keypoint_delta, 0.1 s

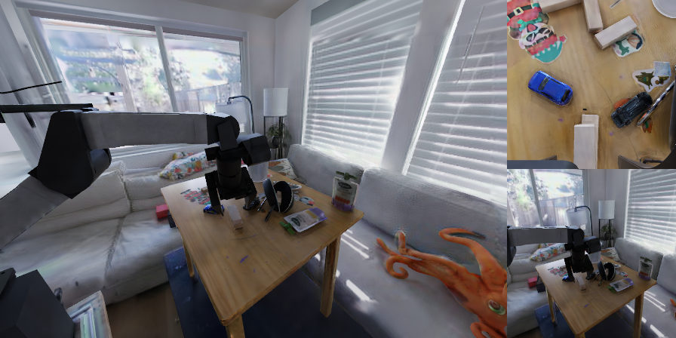R -62 299 427, -9 86 50, 94 -8 32, 70. Camera 355, -1 38 93, 100 3 0

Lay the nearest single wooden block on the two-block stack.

R487455484524505508513489504
